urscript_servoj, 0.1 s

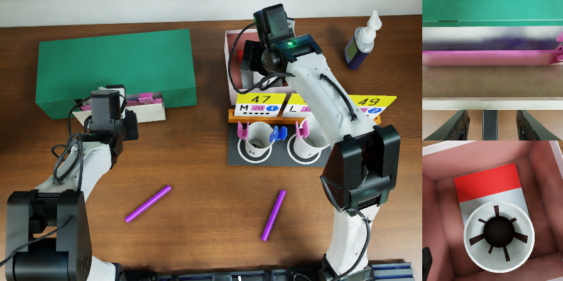R joints 17 121 107 -47 13 26, 519 -137 146, 53 -8 -85, -20 -98 -3, 97. L joints -3 96 50 -6 -4 -4, 409 244 64, 60 5 -80, 8 -100 0, 36. Camera 26 38 897, 35 -2 -93, -4 -100 1
servoj([0.2916, 2.1176, 1.8738, -0.8215, 0.2331, 0.4519]) # right
rq_move(3) # right
servoj([-0.0494, 1.6772, 0.8662, -0.1115, -0.0736, -0.0657]) # left
rq_move(161) # left

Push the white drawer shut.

rq_move(1) # right
servoj([-0.0411, 1.7320, 0.9450, -0.1234, -0.0690, -0.0527]) # left
rq_move(160) # left
